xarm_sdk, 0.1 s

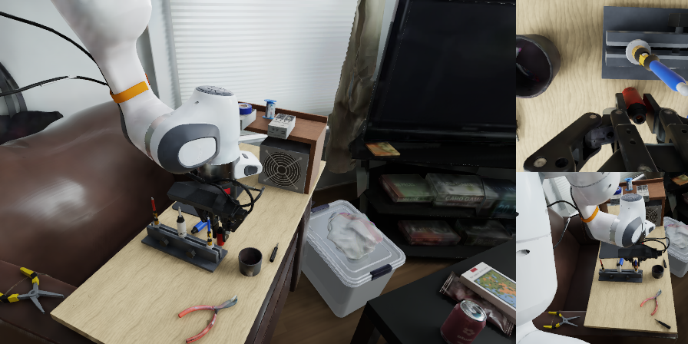R 503 -143 253, 0 0 -100, 4 100 0, 24. Camera 45 -392 744, 81 29 -52, 36 -93 4
arm.set_servo_cartesian([502.7, -142.9, 253.4, -179.9, 0.0, 177.9])
arm.set_gripper_position(226)

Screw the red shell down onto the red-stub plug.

arm.set_gripper_position(0)
